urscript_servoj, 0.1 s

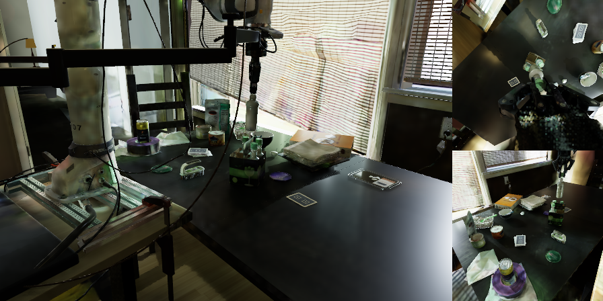R joints -28 1 1 -118 0 116 22, 481 -247 356, -3 2 -100, 75 67 -1, 25. Camera -488 -931 545, 73 60 -33, 64 -77 1
servoj([-0.4875, 0.0146, 0.0130, -2.0567, -0.0028, 2.0320, 0.3908])
rq_move(182)

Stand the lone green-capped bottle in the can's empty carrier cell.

servoj([-0.4705, -0.1417, 0.0290, -2.3140, -0.0022, 2.1704, 0.4400])
rq_move(255)
